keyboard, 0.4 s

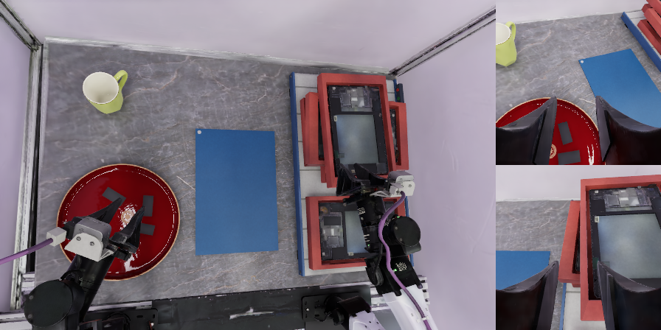R 413 660 91, -9 20 98, 99 7 8, 41. L -84 626 -4, 38 21 90, 92 -18 -34, 41. Camera 900, 23 96 13, 97 -23 0

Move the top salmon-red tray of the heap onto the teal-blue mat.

R> r7 w58 k13 e1 l6 x1 L> a26 f22 w11 k11 e5 j10 x1
